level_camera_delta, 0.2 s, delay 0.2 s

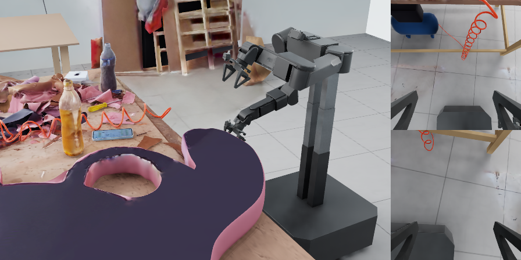R 195 1253 2475, -52 83 -20, -51 -12 85, 99. L 157 746 2063, -51 82 -26, -46 0 89, 99. Base. Camera 892, 0 43 90, 100 0 0

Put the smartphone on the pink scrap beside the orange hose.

R500500500500500500500 L500500500 B520498500
